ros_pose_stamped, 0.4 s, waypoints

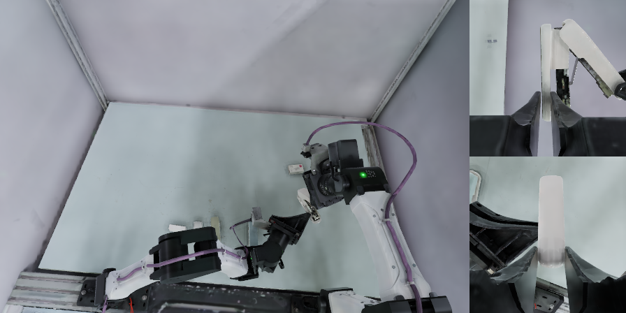R 267 -251 206, 39 18 -90, 46 -89 2, 28. L 247 -235 119, 89 -45 2, -1 3 100, 9. Camera -84 -28 938, 54 2 -84, 7 -100 2
right_pose: {position: {x: 0.2672, y: -0.2514, z: 0.2064}, orientation: {x: -0.948, y: -0.230, z: -0.215, w: 0.043}}
right_gripper: {position: 0.0279}
left_pose: {position: {x: 0.2469, y: -0.2352, z: 0.1194}, orientation: {x: 0.594, y: 0.371, z: 0.367, w: 0.612}}
left_gripper: {position: 0.0091}

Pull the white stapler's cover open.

right_pose: {position: {x: 0.3215, y: -0.2247, z: 0.2255}, orientation: {x: -0.940, y: -0.225, z: -0.252, w: 0.045}}
right_gripper: {position: 0.0231}
left_pose: {position: {x: 0.2418, y: -0.2376, z: 0.1133}, orientation: {x: 0.604, y: 0.360, z: 0.362, w: 0.612}}
left_gripper: {position: 0.0000}
